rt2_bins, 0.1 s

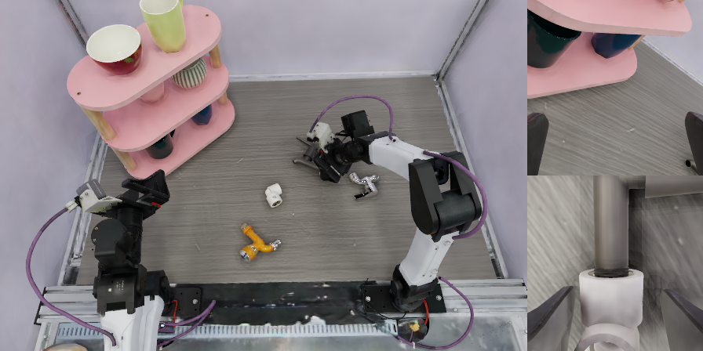R 368 -148 30, 29 52 -81, 86 -50 -1, 54. L 224 308 239, 99 13 -3, 12 -79 61, 87. Camera -159 18 955, 48 2 -88, -1 -100 -3

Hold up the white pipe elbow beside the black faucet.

0 128 128 128 128 128 128 96 128 128 128 128 128 128 0
